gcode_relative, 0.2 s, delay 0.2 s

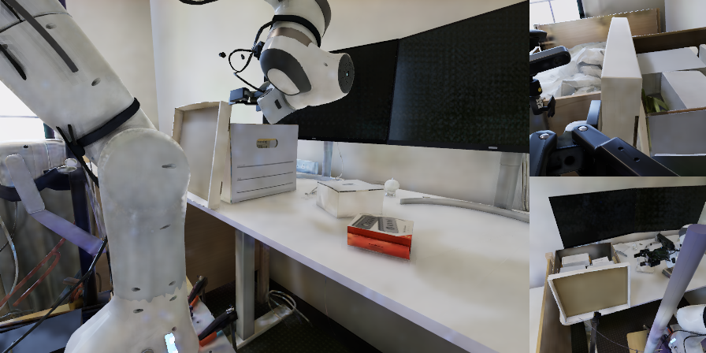R 315 246 315, -9 99 -10, 99 7 -14, 88. Camera -60 -428 253, 54 82 -19, 83 -55 0

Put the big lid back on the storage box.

G91 G1 X1.3 Y-0.5 Z1.0 A-0.3 B0.1 C0.2 S87.5
